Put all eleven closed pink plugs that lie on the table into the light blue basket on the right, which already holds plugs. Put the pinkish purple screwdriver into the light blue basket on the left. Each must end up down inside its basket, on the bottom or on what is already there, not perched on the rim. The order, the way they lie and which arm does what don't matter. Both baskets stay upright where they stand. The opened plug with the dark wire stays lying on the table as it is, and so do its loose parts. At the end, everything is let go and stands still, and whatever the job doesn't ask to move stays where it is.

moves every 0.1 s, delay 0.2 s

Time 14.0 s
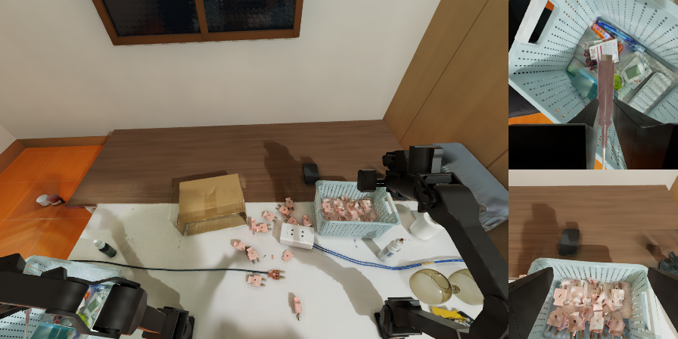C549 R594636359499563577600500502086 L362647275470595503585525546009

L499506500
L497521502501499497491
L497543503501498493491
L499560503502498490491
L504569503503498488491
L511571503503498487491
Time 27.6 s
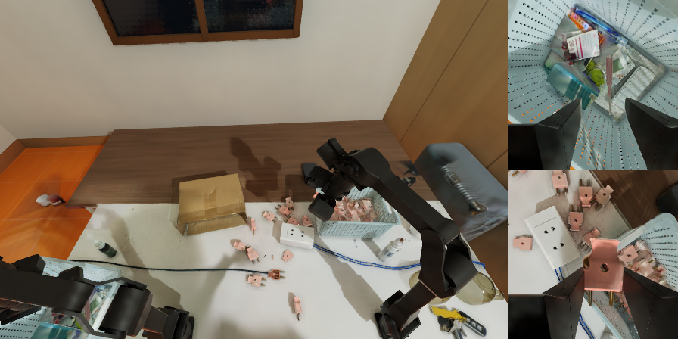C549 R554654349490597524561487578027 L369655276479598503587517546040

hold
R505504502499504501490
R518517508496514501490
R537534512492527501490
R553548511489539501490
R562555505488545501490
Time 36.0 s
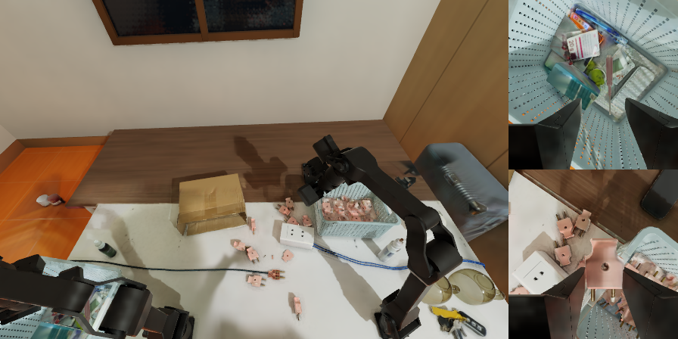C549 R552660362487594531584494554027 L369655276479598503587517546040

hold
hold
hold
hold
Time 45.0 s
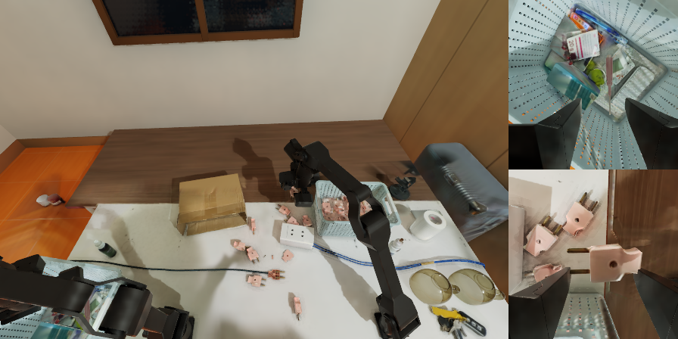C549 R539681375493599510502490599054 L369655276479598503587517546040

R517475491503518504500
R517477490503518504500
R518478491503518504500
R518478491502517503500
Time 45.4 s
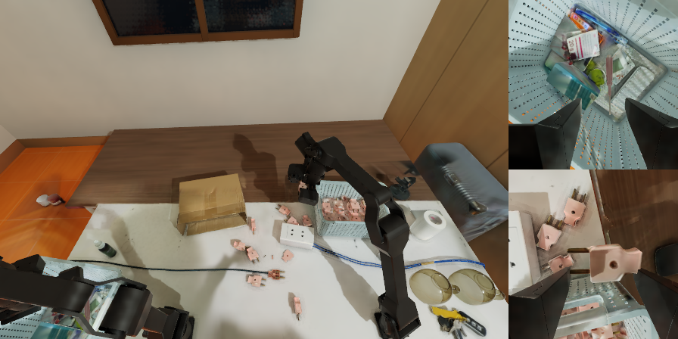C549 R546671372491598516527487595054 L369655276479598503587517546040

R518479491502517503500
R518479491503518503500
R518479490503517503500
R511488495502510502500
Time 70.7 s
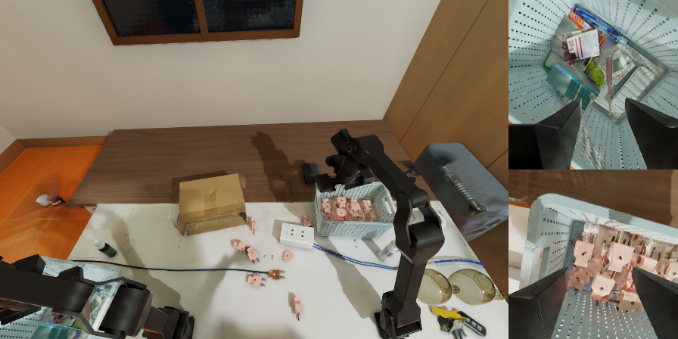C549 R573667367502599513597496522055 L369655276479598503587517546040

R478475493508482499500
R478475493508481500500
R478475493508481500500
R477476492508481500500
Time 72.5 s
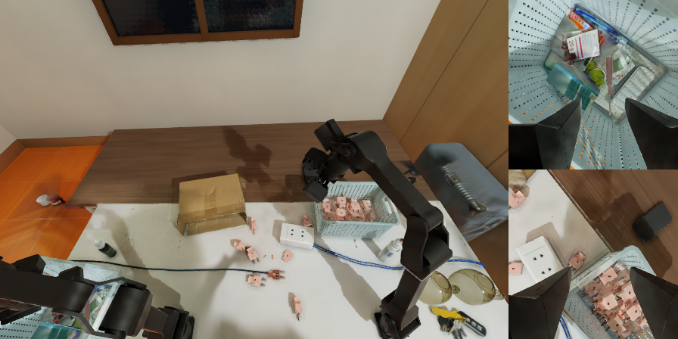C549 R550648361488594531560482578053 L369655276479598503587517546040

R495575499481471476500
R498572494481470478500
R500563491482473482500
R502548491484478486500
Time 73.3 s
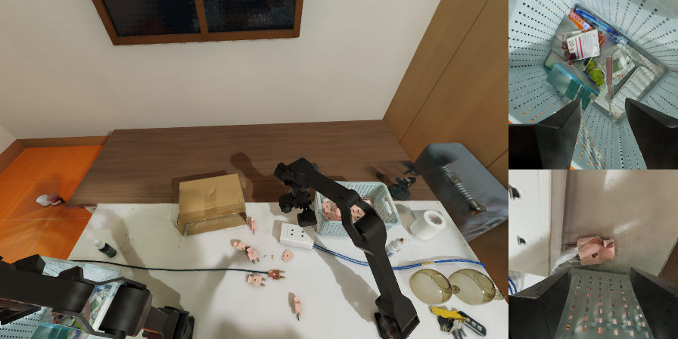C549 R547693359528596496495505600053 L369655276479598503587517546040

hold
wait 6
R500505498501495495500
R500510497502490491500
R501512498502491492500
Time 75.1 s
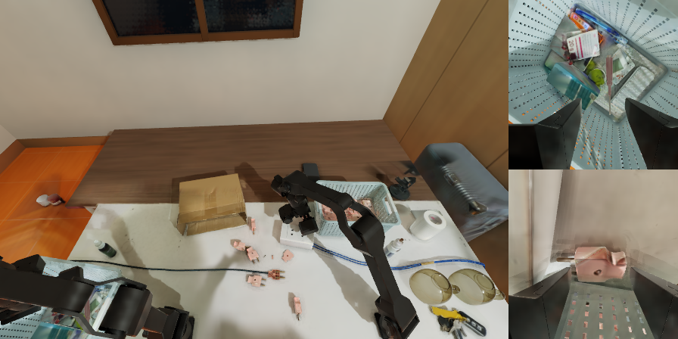C549 R550702358538592502485504599047 L369655276479598503587517546040

R500502500500500500494
R500500500500500500493
R499498500500500500493
R497494500500500500504
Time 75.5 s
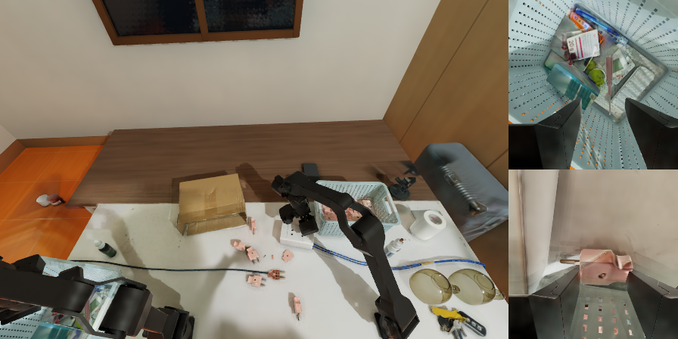C549 R550703358538592503485504599036 L369655276479598503587517546040

R496490501
R492482500500500500490
R489475499
R487468499504501504504
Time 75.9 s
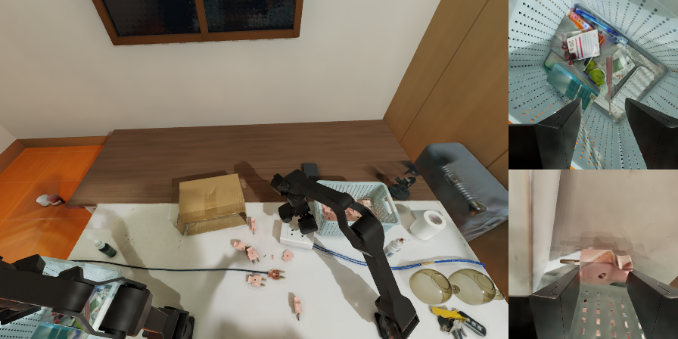C549 R549700359538592503484503599036 L369655276479598503587517546040

R485464500507502507500
R487466500508506510500
R488469500507510513500
R492471500506511513500
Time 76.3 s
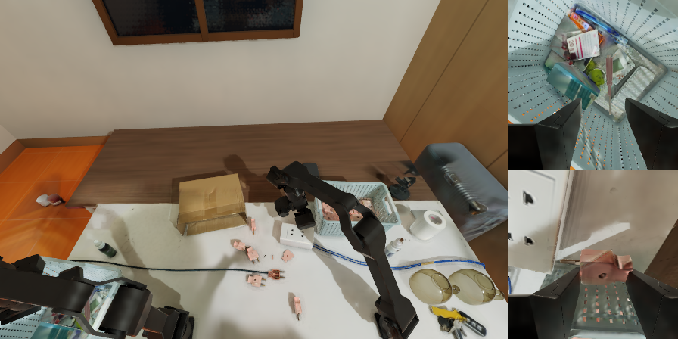C549 R544688359532594507487497599036 L369655276479598503587517546040

R496471501506512513500
R501471501507513512500
R504473500506513512500
R510476501504514511500
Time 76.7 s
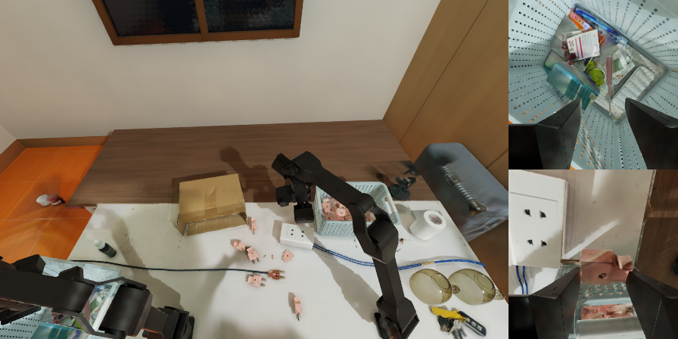C549 R542676358517598511504488599036 L369655276479598503587517546040

R514478501502515510500
R517482501501516509500
R520484500500517508500
R520485500501517508500
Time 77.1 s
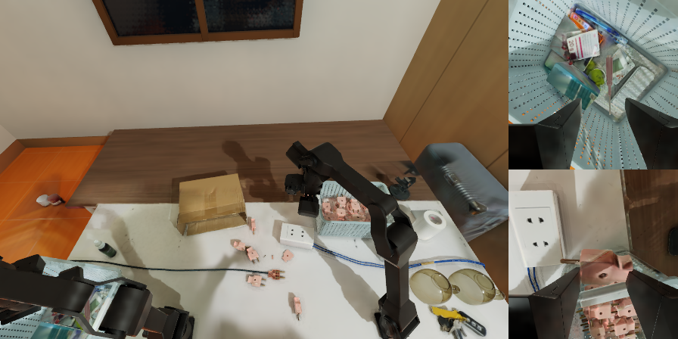C549 R546666359506599514526485595036 L369655276479598503587517546040

R521486501502517508500
R520487501503516508500
R518487502504516508500
R511492501503510505500
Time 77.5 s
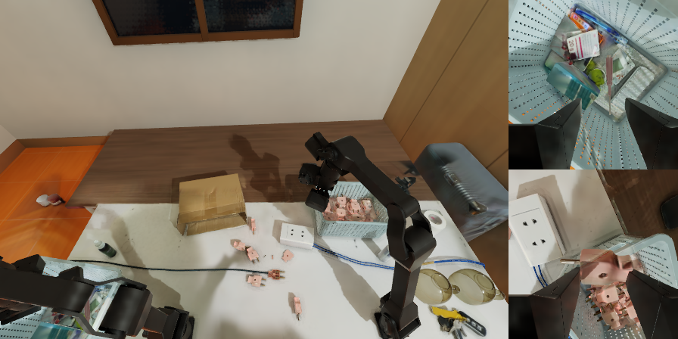C549 R555660359498599515549488586036 L369655276479598503587517546040

R503497500501503502500
hold
hold
hold
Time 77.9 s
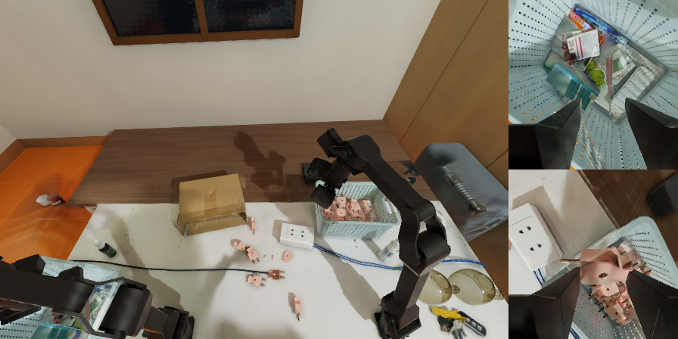C549 R559658359495598519560488579036 L369655276479598503587517546040

hold
R506504503500504500500
R524512509497515500500
R546524514494528501500
R565533514492539502500
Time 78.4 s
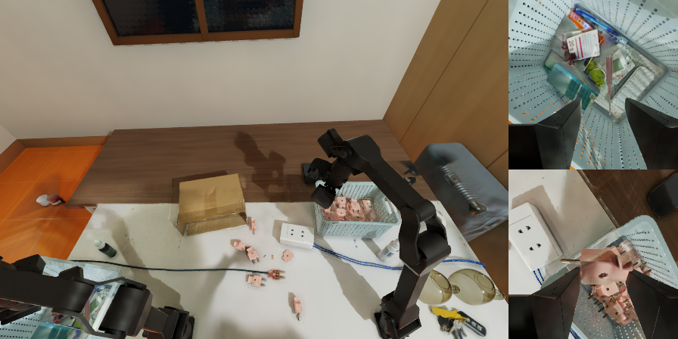C549 R560659360495598518562489577036 L369655276479598503587517546040

R575538510491545502500
R578539503490546501500
R572536495491543501500
R557529491493535501500
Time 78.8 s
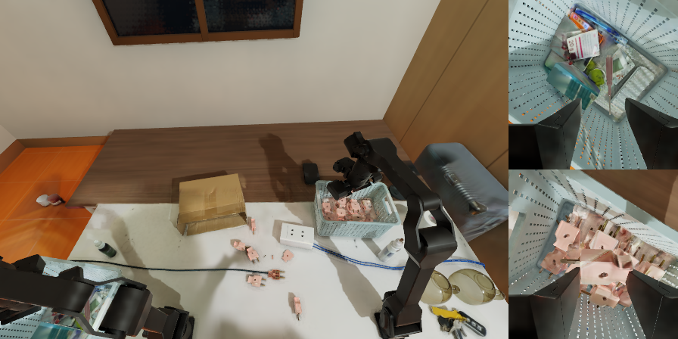C549 R586672365501600508594496535036 L369655276479598503587517546040

R535517492496522501500
R514507496498509501500
R502502499
hold
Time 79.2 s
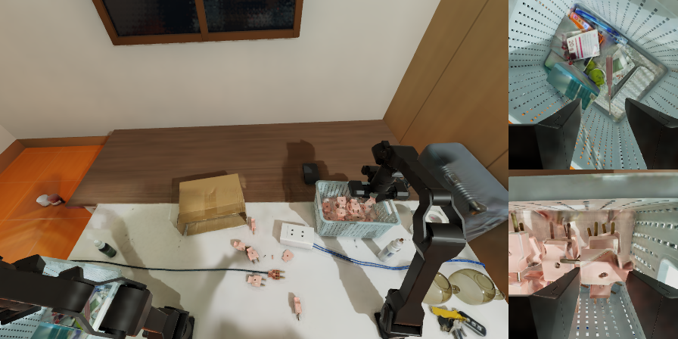C549 R606681362502600499600498493036 L369655276479598503587517546040

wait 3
R500502501
R500506500
R500504500500500500515
R499502499499500500515
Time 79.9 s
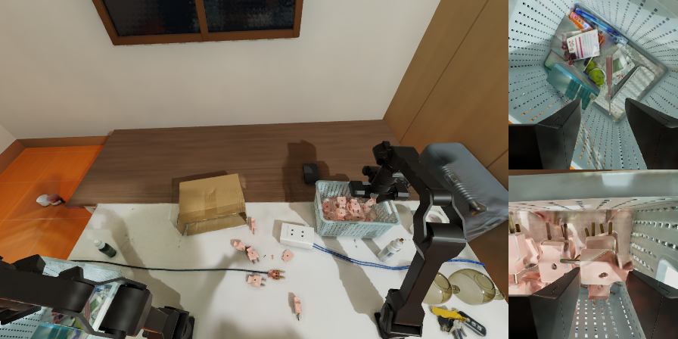C549 R606682362502600499600498493036 L369655276479598503587517546040

R500500500500500500510
R500499500
R496486498
R492472496501500500500
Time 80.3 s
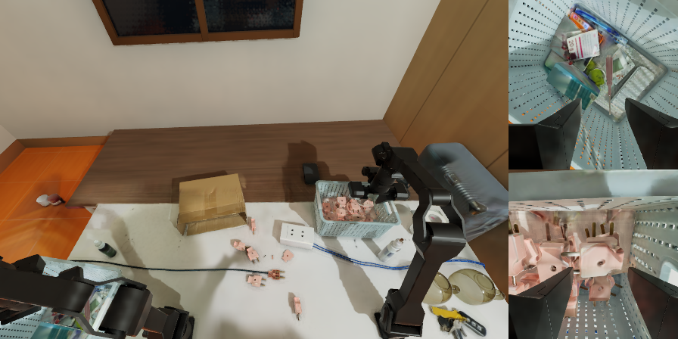C549 R606683362502600499600498493049 L369655276479598503587517546040

R478462492505500500500
R466461488507501501500
R458463487508500501500
R457464485508499502500
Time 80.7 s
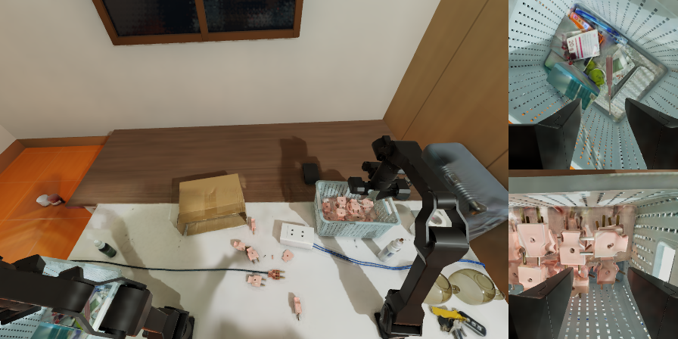C549 R600672360502600503600499493049 L369655276479598503587517546040

R458467486508498502500
R460469486508498502500
R466473488507498502500
R471476490505499502500
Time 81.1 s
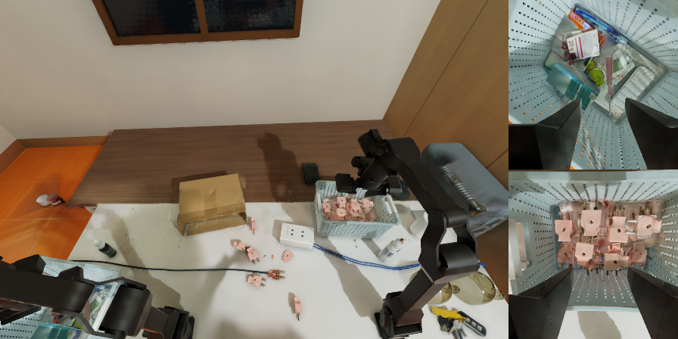C549 R583658354499599514600502495049 L369655276479598503587517546040

R485487495503500501500
R496496498
hold
hold
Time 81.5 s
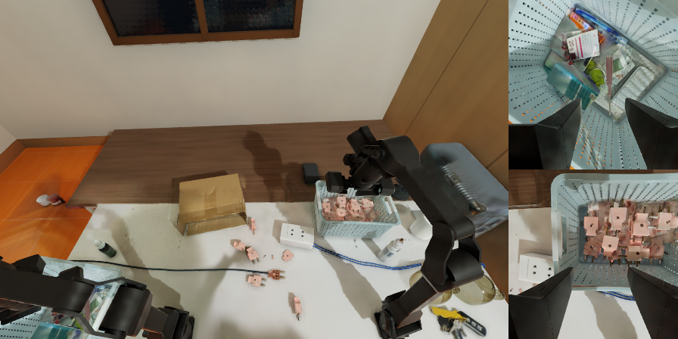C549 R574650350496598519600505496049 L369655276479598503587517546040

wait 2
R495501502500497500500
R479506508500490499500
R457512514500480498500
R435521516500472497500
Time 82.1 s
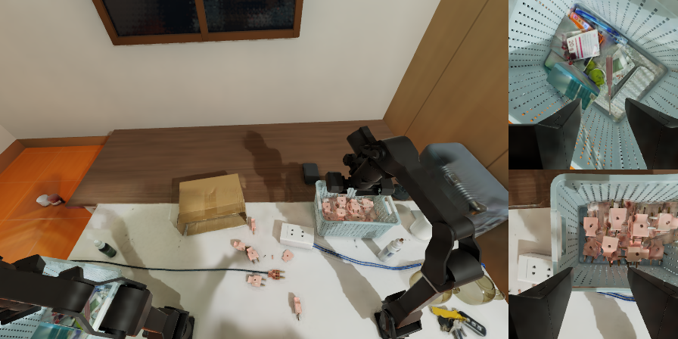C549 R573651351496598519600504499049 L369655276479598503587517546040

R418528512501465496500
R403535503501461496500
R393540489501458496500
R390544475502457496500
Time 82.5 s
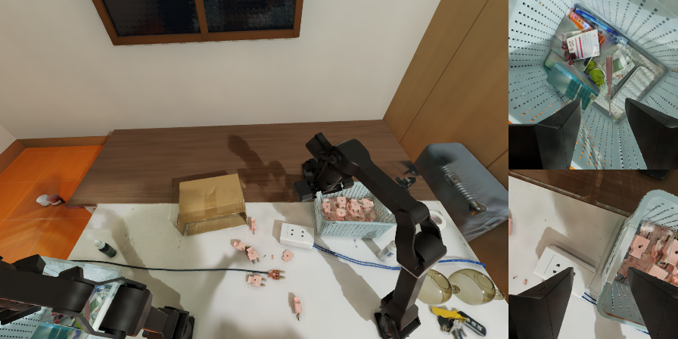C549 R545660356492598517592500539049 L369655276479598503587517546040

R396546462502458496500
R408545454502462497500
R424540453502468498500
R445532459502476498500
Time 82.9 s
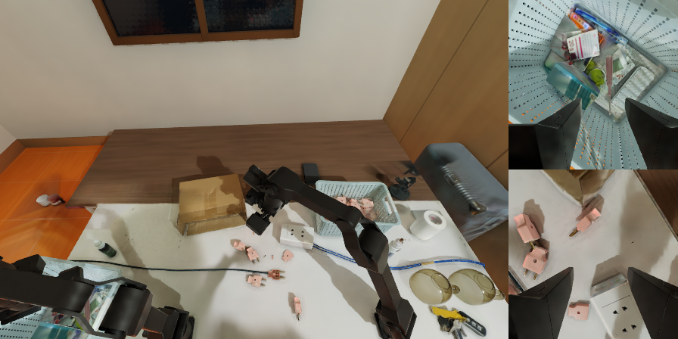C549 R504679344488598513555495583049 L369655276479598503587517546040

R468519473501485499500
R488508489500494500500
hold
hold
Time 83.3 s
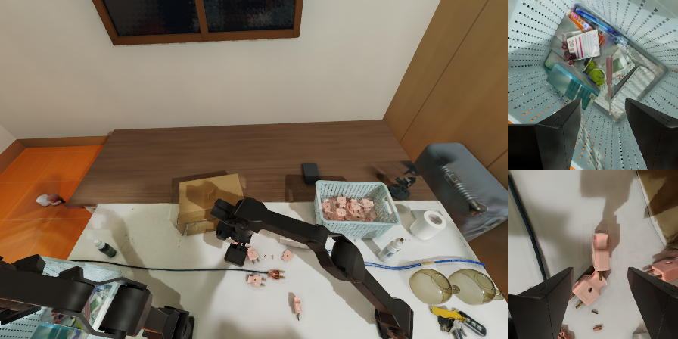C549 R485690329487598511528493596049 L369655276479598503587517546040

hold
hold
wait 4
R500504501500499500482
R501509502500497499482
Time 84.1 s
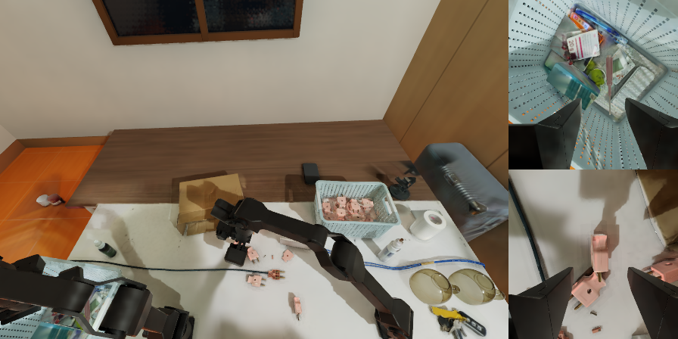C549 R485690330486598511528493596049 L369655276479598503587517546040

R500513502500497500492
R499513502500498500509
R498513501
R498512501
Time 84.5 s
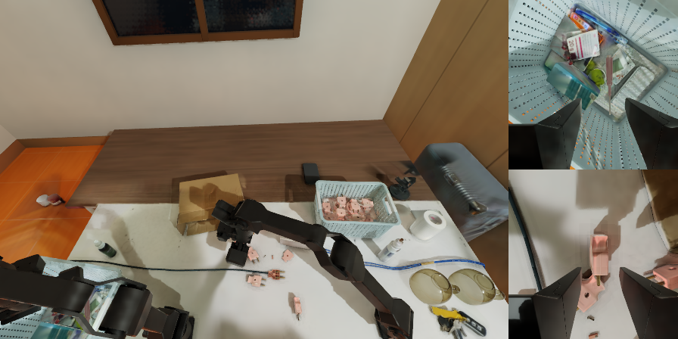C549 R485693330486598511525493597032 L369655276479598503587517546040

R498513501
R498514502
R499510501500500500478
R499506501500500500477
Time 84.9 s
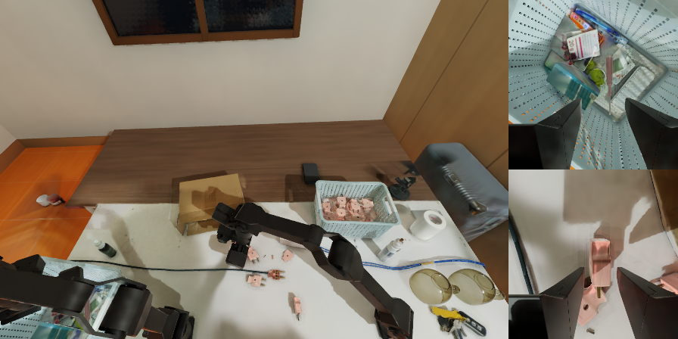C549 R484698331486598511525493597029 L369655276479598503587517546040

R500502500500500500489
R500502500500500500495
R501501500500500499495
R501499500500500499495
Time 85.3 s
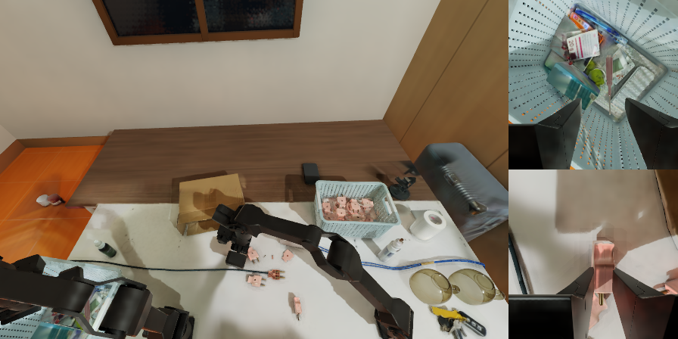C549 R483700331486598511525493597012 L369655276479598503587517546040

R501494499
R502491498
R503480497
R505473497
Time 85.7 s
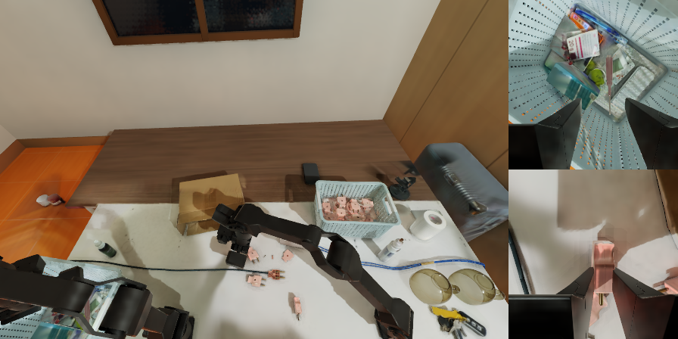C549 R484699331487599511525493597012 L369655276479598503587517546040

R517467501500503502490
R529466505501506503490
R540467509501511504490
R544468510501514506490
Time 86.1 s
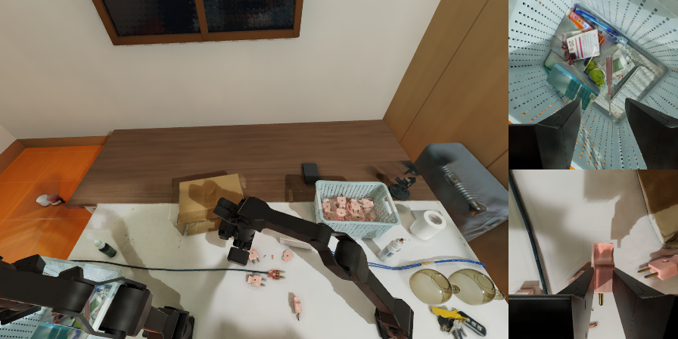C549 R488688331486598511527493596012 L369655276479598503587517546040

R546468510501515507490
R546469511502515507490
R547469512502515506490
R546469511502516506490
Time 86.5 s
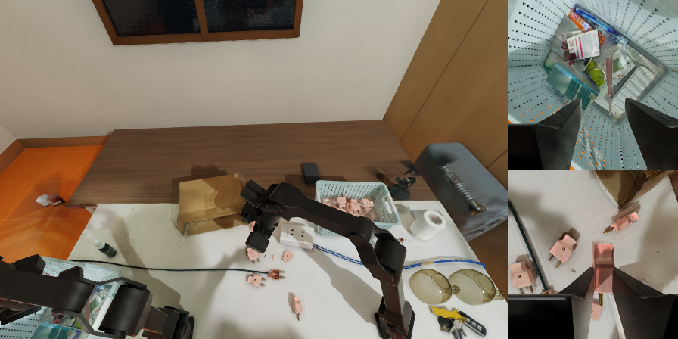C549 R506674335480597516545494589012 L369655276479598503587517546040

R546468510502517506490
R547468511503517506490
R547468511503518506490
R546468511503518506490
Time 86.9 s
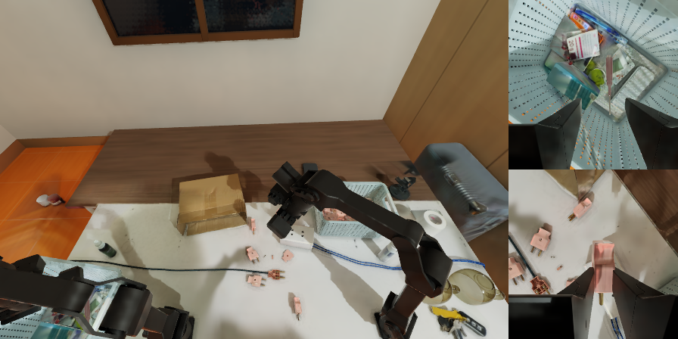C549 R524661340476594525564496577012 L369655276479598503587517546040

R546468511504519506490
R545469510504518506490
R542470510504518505490
R540471509504517504490
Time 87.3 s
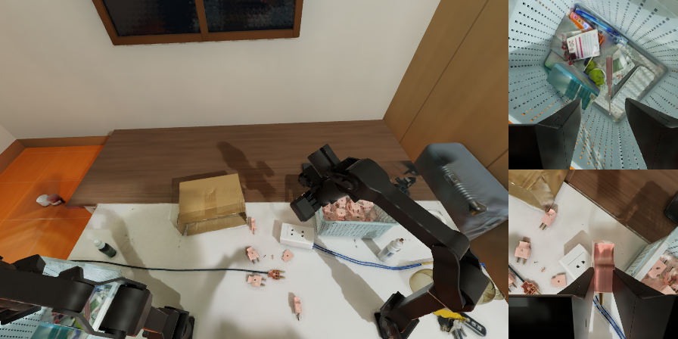C549 R542648345476590535582499558012 L369655276479598503587517546040

R535476509503516503490
R531479507503514503490
R517488504502507502490
R505495501
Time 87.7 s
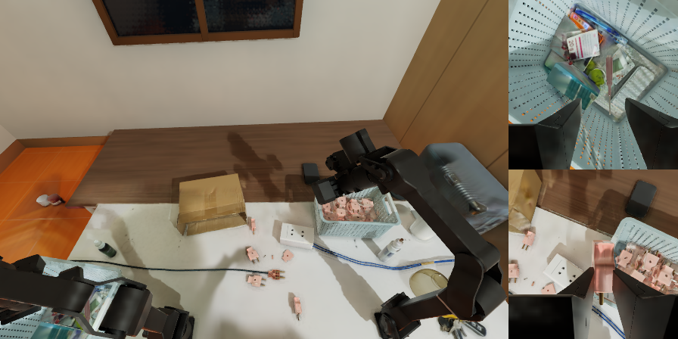C549 R557638349480587545593502538012 L369655276479598503587517546040

hold
hold
hold
hold
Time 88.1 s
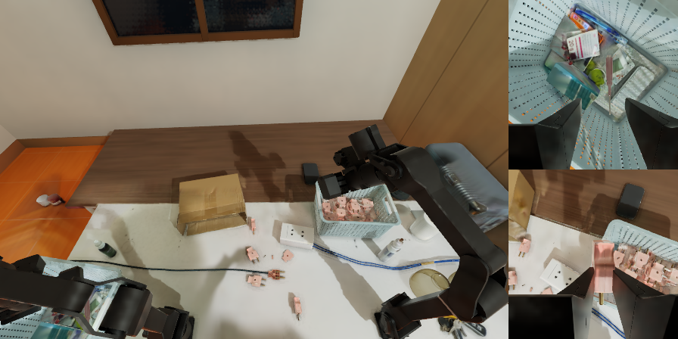C549 R560635350481586547594503533012 L369655276479598503587517546040

R501511504497503500490
R503540511489509499490
R508575516481516497490
R513600512476522496490
R518605501476523494490
R519590491480520494490
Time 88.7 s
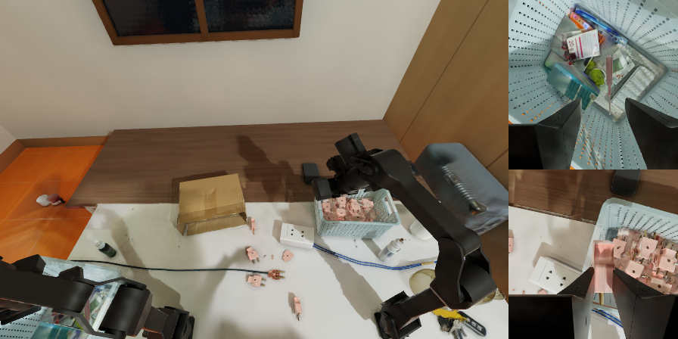C549 R561650353487592536597505523012 L369655276479598503587517546040

R514558489487513496490
R507524494494506498490
R502504500
hold
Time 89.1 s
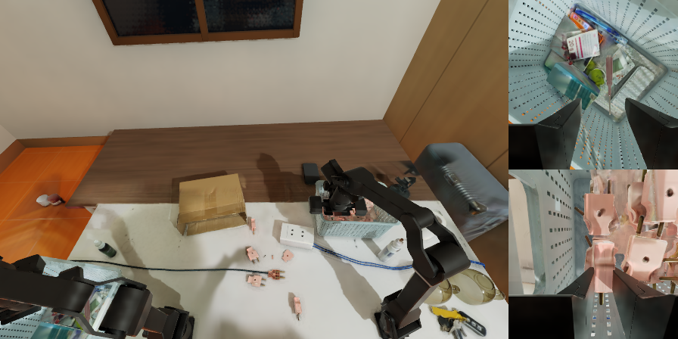C549 R568685351502599510600498494012 L369655276479598503587517546040

hold
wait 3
R499503500
R500507500
R501506499500500500514
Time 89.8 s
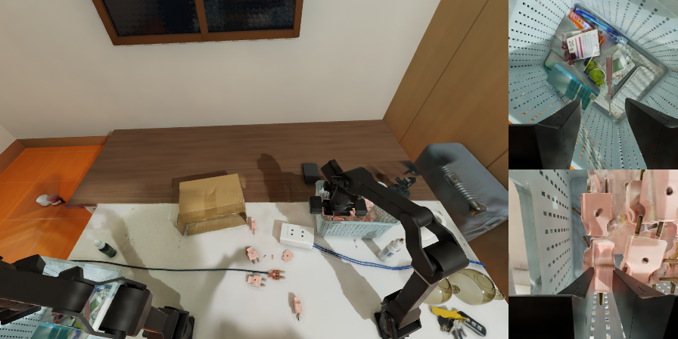C549 R569686351503599510600498494012 L369655276479598503587517546040

R500501499500500500513
R500499500500500500512
hold
R500486499
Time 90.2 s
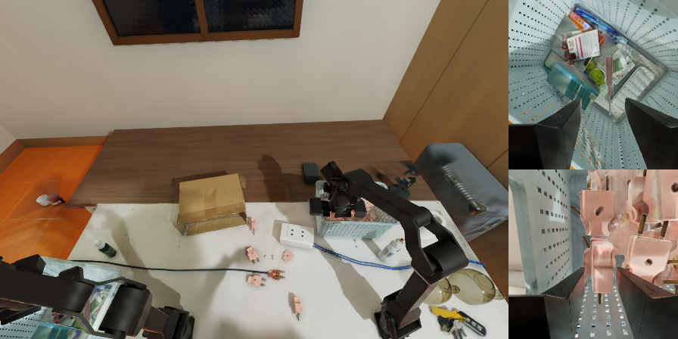C549 R569687351503599510600498494025 L369655276479598503587517546040

R499473499500501501500
R493460497499504502500
R488456493497505502500
R479460491497503503524
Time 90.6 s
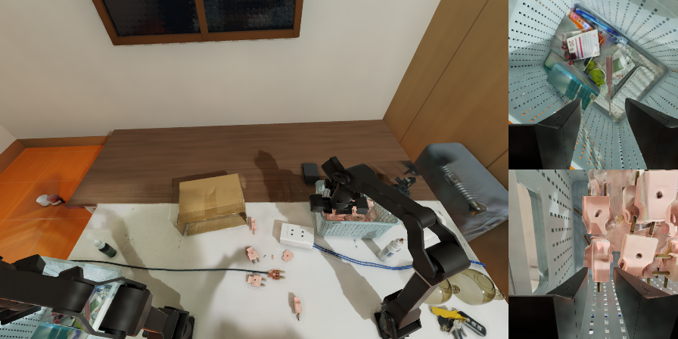C549 R568680351503599510600498493022 L369655276479598503587517546040

R472468489498500503524
R471476489498498502512
R474481490498498502500
R486490494
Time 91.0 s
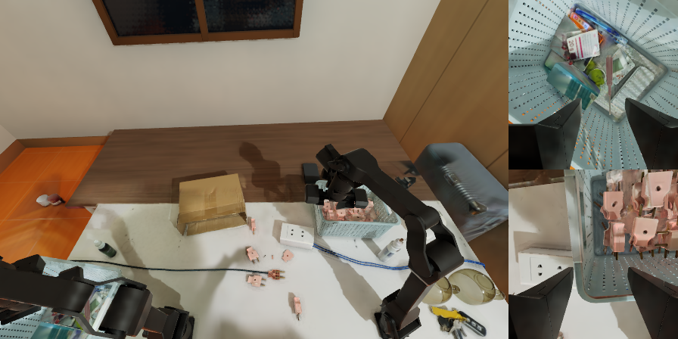C549 R560665347499600507599501490048 L369655276479598503587517546040

R496497498
hold
hold
hold
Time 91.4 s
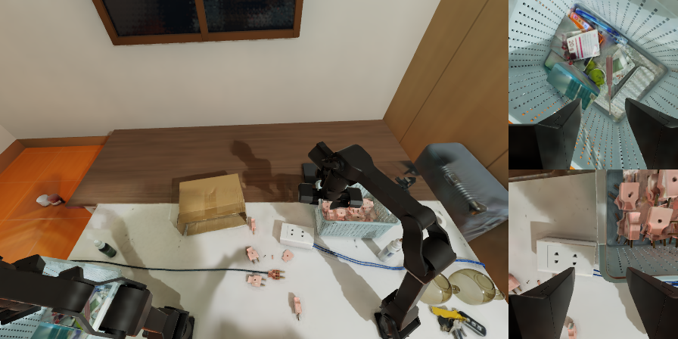C549 R555662345498600505600503491046 L369655276479598503587517546040

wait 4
R493502500500498500500
R474510502500493499500
R449521499500486499500
R427531493500480499500
R413539483500476499500
R409544471500475498500
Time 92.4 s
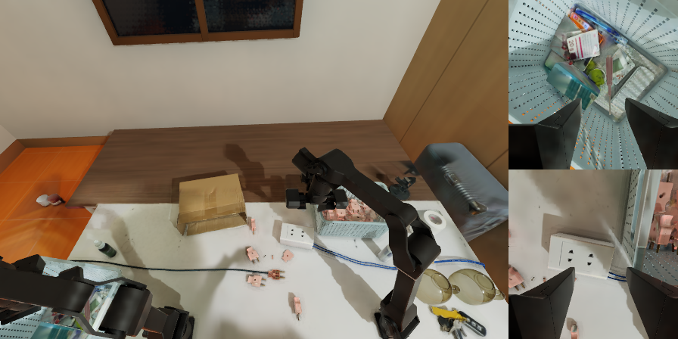C549 R541667344498600505600501504046 L369655276479598503587517546040

R413546460500476498500
R424543455500478499500
R443535459501482499500
R466522473501489499500
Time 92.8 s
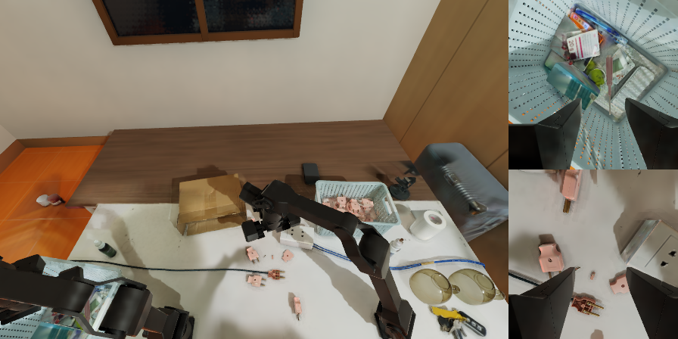C549 R507685330499600504593499538046 L369655276479598503587517546040

R487510490500496500500
R498501499
hold
hold
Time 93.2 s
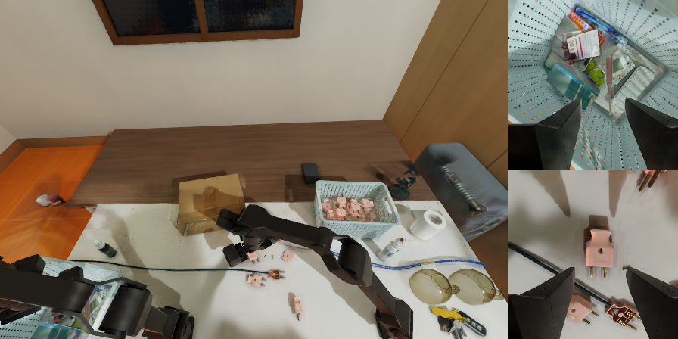C549 R496693321500600504587498549046 L369655276479598503587517546040

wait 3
R499505500501502500500
R498509500500503500500
R498512501
R499513501
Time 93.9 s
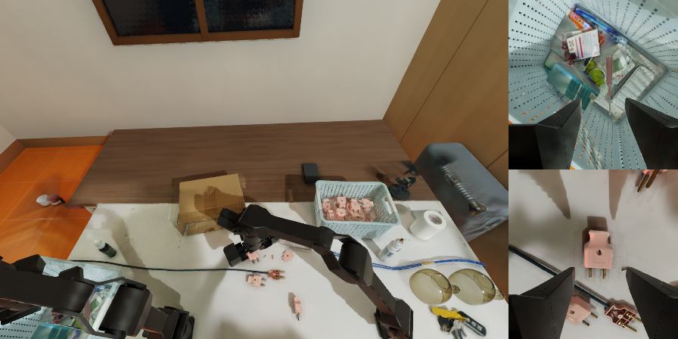C549 R495694321500600504587498548046 L369655276479598503587517546040

R500513501
R500513502
R500512502
R499512502
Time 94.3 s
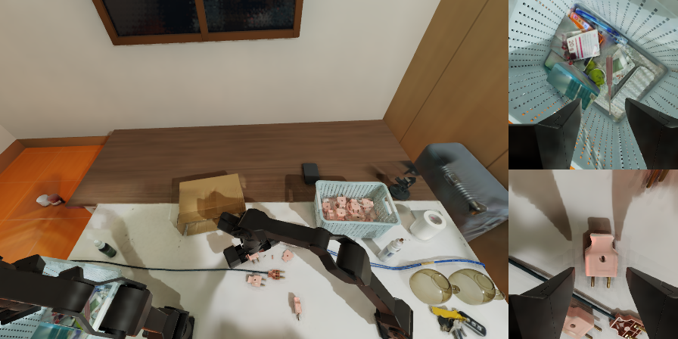C549 R495699321500600504588498547046 L369655276479598503587517546040

R500509501500501500473
R500506501501501500473
R500503501500501500486
R500502500500500500492
